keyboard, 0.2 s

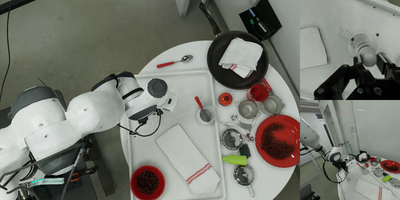R 20 1292 210, -1 100 0, -39 0 92, 30. Camera 1461, 0 98 17, 100 0 0

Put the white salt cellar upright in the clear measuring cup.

> d1 f2 s2 q2 x30
